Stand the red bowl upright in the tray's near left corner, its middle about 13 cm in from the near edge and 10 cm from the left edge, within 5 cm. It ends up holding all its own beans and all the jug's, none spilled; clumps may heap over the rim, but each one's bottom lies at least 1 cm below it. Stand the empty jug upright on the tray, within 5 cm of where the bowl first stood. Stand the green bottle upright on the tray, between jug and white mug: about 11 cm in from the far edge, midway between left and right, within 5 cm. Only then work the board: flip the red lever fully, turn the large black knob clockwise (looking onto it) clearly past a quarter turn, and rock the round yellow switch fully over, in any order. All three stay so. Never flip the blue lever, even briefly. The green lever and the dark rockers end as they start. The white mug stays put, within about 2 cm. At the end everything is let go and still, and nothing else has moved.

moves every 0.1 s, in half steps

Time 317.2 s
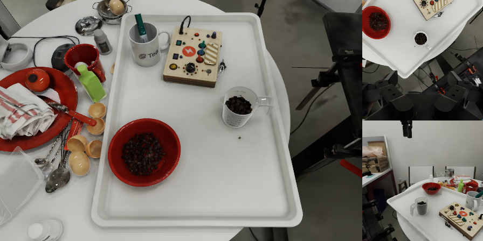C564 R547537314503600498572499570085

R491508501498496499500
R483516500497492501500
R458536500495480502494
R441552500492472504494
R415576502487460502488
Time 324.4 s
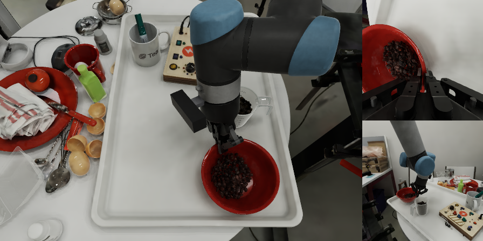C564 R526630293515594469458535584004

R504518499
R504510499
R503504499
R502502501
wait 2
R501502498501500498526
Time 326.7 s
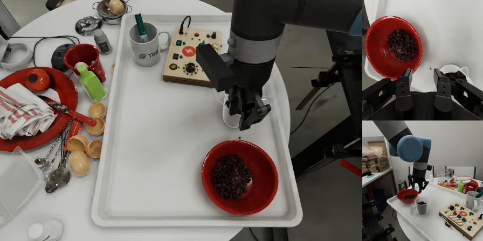C564 R536613305503598479473521594037

R599502580533552522513
R586504569528542518512
R573504558524536517500
R545502539516524510500
R533502527510516508500
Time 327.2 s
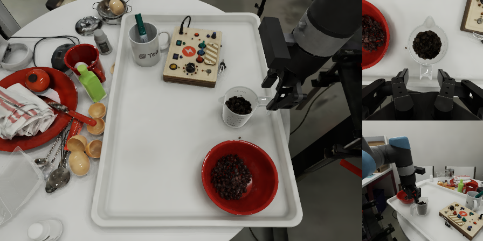C564 R552613318487599499499501600050

R511500512503506503500
R507500505
hold
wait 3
R500506500
R502512501
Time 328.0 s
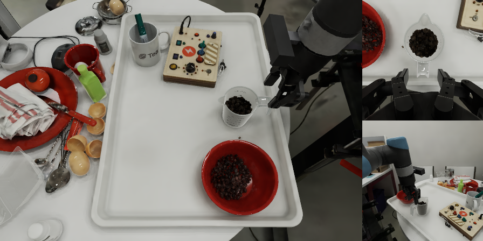C564 R553614319486599500501500600050

R502528501500502500500
R504540501
R504550499500504500500
R504550499
R504538499
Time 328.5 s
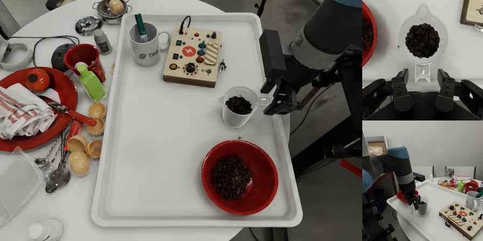C564 R554623319486599501503500600050

R504526499
R503512499501502498484
R501506498501502498484
R500502500500500500460
R500500500500500500464
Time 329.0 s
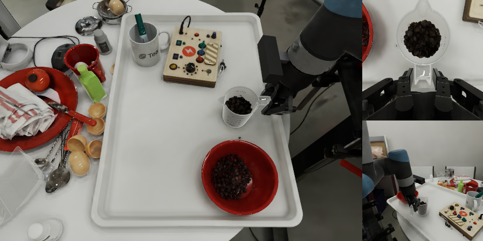C564 R554625319486599501504500600029

R500500500500500500466
R500500500500500500476
R500500500500498500476
R500500500500500500476
R501490498
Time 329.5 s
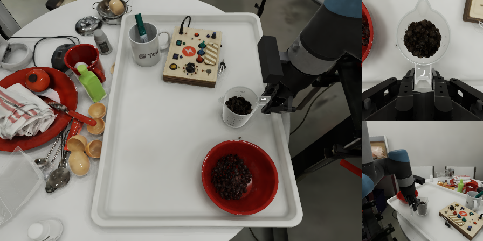C564 R554625319486599501504500600024

R503482499499500496490
R504454495499500491490
R503434491500500487490
R506414472501500479490
R507410456501500468490
